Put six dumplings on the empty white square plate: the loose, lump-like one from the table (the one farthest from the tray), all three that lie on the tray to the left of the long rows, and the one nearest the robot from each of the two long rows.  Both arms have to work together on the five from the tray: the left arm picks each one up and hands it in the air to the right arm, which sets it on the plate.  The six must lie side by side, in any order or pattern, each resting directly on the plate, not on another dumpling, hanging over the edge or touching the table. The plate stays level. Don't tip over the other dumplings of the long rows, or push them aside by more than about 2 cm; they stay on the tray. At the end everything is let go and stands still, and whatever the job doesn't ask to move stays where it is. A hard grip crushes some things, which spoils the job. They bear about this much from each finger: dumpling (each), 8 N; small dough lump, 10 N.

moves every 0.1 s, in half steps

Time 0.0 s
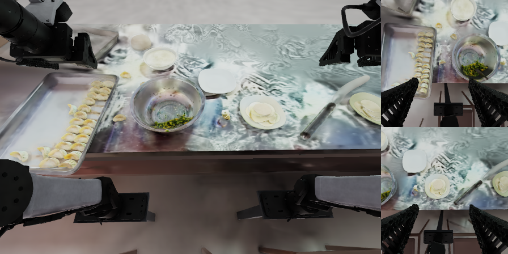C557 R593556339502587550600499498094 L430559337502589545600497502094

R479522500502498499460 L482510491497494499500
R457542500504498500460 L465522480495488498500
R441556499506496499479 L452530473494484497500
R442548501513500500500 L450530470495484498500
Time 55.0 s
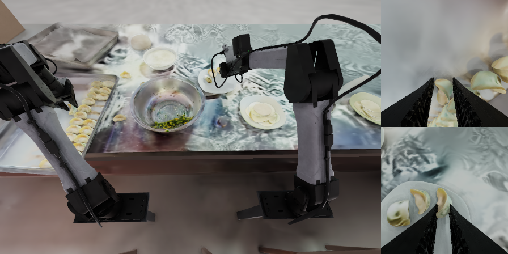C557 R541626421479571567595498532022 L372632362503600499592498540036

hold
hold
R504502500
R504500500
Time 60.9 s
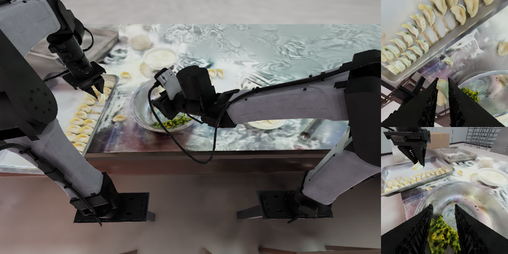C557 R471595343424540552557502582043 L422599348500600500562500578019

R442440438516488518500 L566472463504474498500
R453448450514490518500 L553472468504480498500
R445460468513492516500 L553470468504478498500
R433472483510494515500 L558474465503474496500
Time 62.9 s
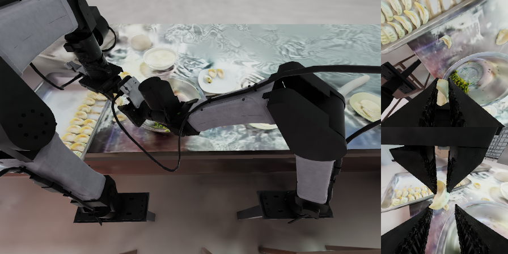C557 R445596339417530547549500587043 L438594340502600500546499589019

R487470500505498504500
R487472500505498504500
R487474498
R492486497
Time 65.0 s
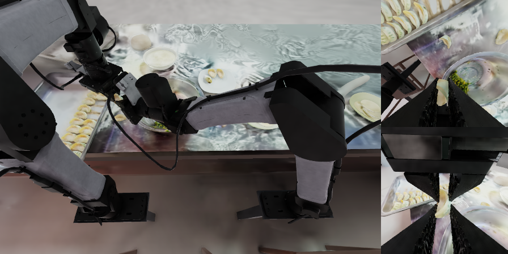C557 R443592339416527547548499587024 L439594340502600500546499589019

hold
hold
hold
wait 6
L500502500500498500511
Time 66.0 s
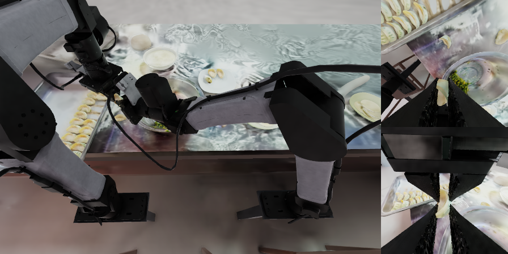C557 R443592339416527547548499587022 L439594340502600500546499589021

L500502500500500500511
R529494494498502501500 L480502508498498501507
R556486486 L459502517
R584480479497504499500 L441502526
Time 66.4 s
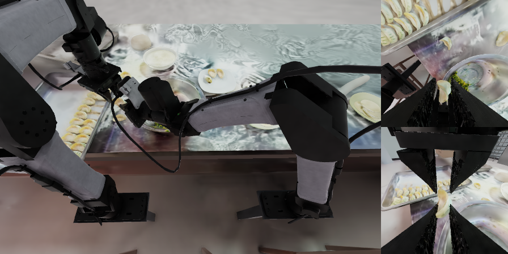C557 R447597337417532546548499587022 L436594341502600500545499589030

R573456484 L452498525
R565434511502506508500 L455500508500496500500
R567444542500508504500 L455502492502492499500
R584470560495512498500 L443506482502488499500
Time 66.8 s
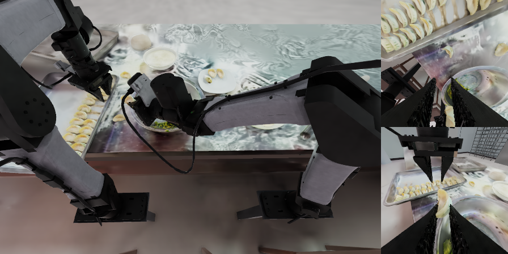C557 R455592339419531549552499586022 L428595342502600499542500591030

R574486551493510495500 L453508484500490500500
R572490541492506493500 L460508476503488501500
R569490536492504493500 L462506470505486502500
R576488541492504493500 L454506459505482502500
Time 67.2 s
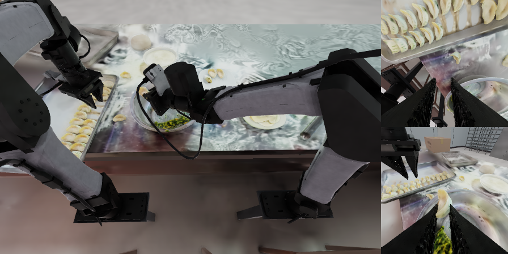C557 R465593348424538553557500582022 L421599338503600496534502594030

R569484536493504495500 L460496471508484503500
R569486536493504495500 L461494473509486504500
R568488534492502493500 L462498470508484503500
R574484542492504493500 L454504461506482503500
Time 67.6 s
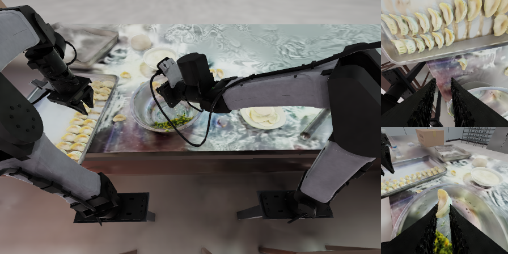C557 R475596357429544555562501579022 L415601332503600497525502597030

R562476537495502496500 L462500470506484503500
R561466538496502497500 L463498472506486503500
R556458538499502498500 L460500471509484504500
R563452551499502498500 L453504462506482503500
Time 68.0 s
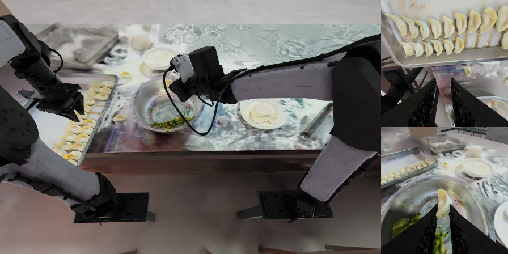C557 R484599364435552556566502575022 L408603326504600497515502599030

R554452542500502500500 L463500468506486503500
R554456542499502498500 L463500472507486505500
R554464539496502497500 L461502469507486505500
R562468549495502496500 L454504461507482505500
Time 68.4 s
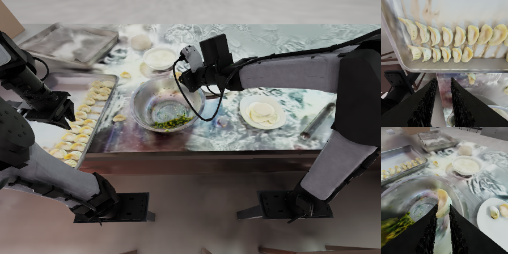C557 R493596373439555558569501572022 L402605321504600498506502600030

R555474541496502497500 L462500470507486505500
R555484541495502494500 L462500470507486505500
R554500539491502491500 L459502470505486506500
R559504548488502490500 L453504462505482504500
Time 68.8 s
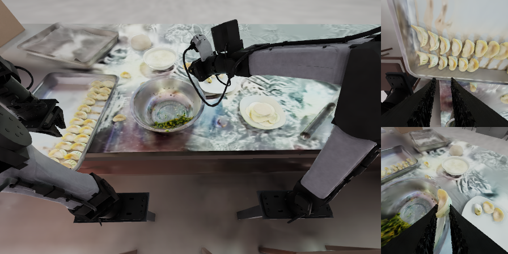C557 R502593382444557560573500569022 L396607315504600499496501600030

R554510542489502492500 L462500470505486504500
R556520538488504490500 L463504472505488504500
R555526536486502491500 L461512469505488504500
R561526547486504491500 L454518461502484504500
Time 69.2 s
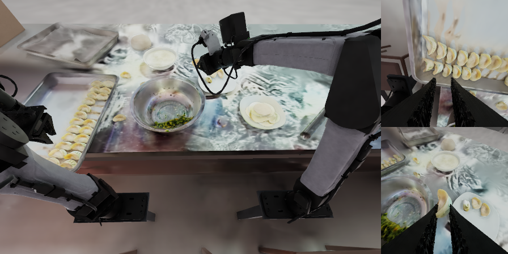C557 R511595390450562560576499565022 L390608309503600500487500599030

R554520539489502492500 L464514469502488504500
R552534534489502492500 L464520474502492504500
R545546530490500494500 L462532475501494502500
R545556535490502494500 L457540470500492500500
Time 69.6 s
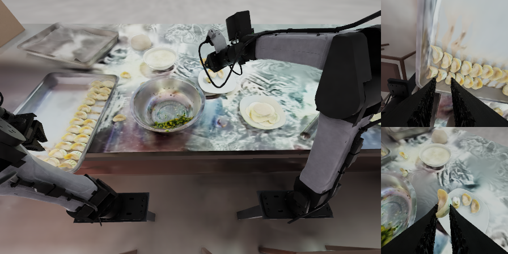C557 R519600397455567559578498562022 L384611305502600502481499598030

R543550530491502496500 L463536477500494500500
R531546520494500497500 L470534482
R517538511 L475532486
R509534509 L476532488
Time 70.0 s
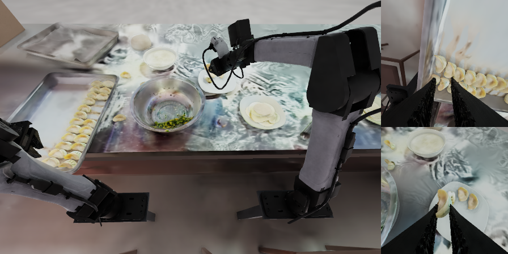C557 R523608400458571557580498560022 L380615301502600502478499598030

R509534509 L478530489
R511532508 L482526491
R512532505499498503500 L485522492500500500500
R512536501 L486520491
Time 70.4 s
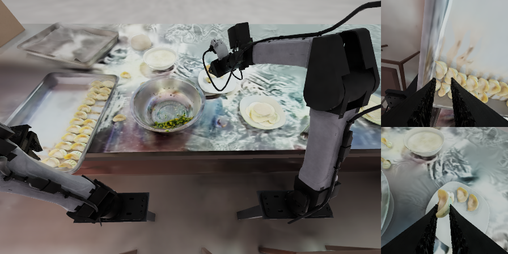C557 R524610402459570558580497560022 L378618300502600502479498598030

R509538500 L488520490
R511536499 L488520490
R511538499 L491520491
R512534498 L492518493
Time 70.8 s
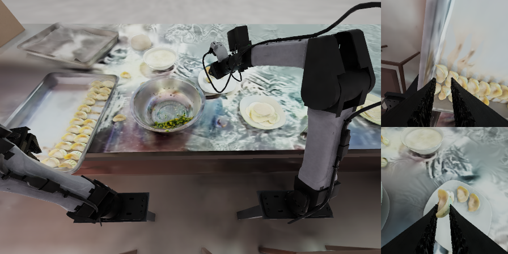C557 R524613402459570558580497560022 L376619300501600502479498598030

R510528497 L495514494
R509522495 L497512495
R508520494 L497510495
R508520494 L499510494
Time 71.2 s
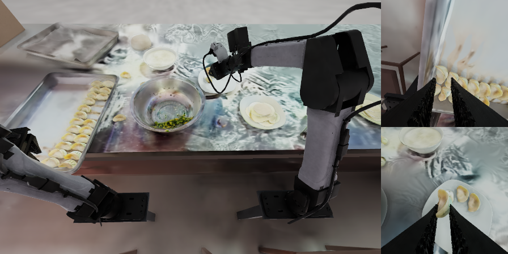C557 R524614403459570558580497560022 L376620300501600502479498598030

R508520494 L499510494
R506516495 L500510496
R503508496 L499506498
R499504498
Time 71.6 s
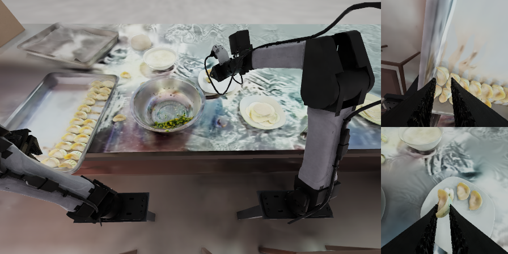C557 R525616402457570557579498561022 L376621299502600502479499598030

hold
hold
hold
hold
R502508499 L496496497498500517500
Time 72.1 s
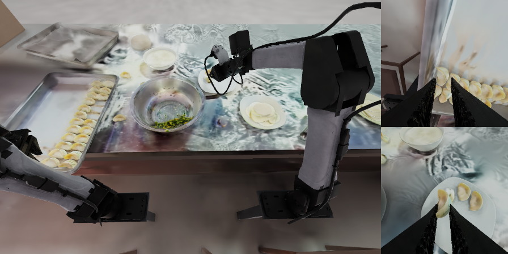C557 R525616402457570557579499561022 L376621299502600502479499598030

R501514497 L491494496493502533500
R501522497 L486486494490504546500
R499524498 L470466500491506561500
R498522501 L464478505496502552500
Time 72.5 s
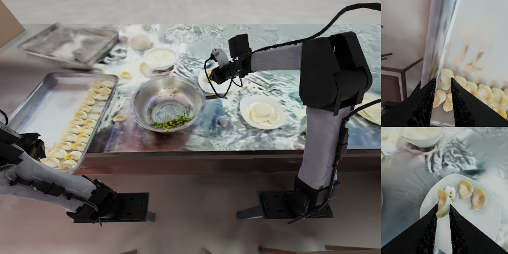C557 R525620401457571556579499561022 L377623297488599497483501599030

R498518501 L466500504499498537500
R498516501 L471514504500496522500
R498516501 L476518501500494518500
R497510504 L482512500499496514500
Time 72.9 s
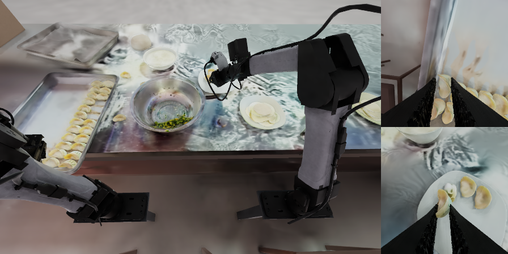C557 R526623401457571556579499561022 L375626297479598498484498599030

R497510504 L489512501498496510500
R496512502 L495510503497496508500
R498514501 L503514501496496505500
R497516499 L506514499496496505500
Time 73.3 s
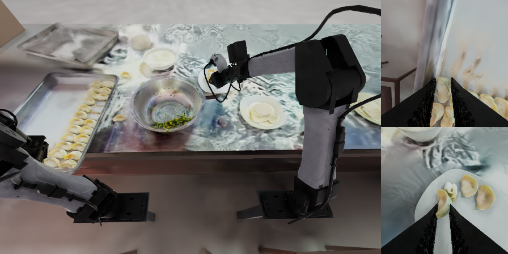C557 R526625401457570557579499561022 L375628298477597499484497599030

R497516499 L508514498496494505500
R498514501 L505512497496494505500
R498514501 L501512497496494505500
R498512501 L501508497495496503500
